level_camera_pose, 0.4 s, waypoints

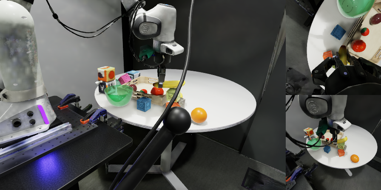R 84 297 840, -2 99 15, 3 -15 99, 28. Camera 437, 0 39 92, 100 0 0
R521574460498599515503485599028

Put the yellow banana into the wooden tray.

R512576503505599513538486591000
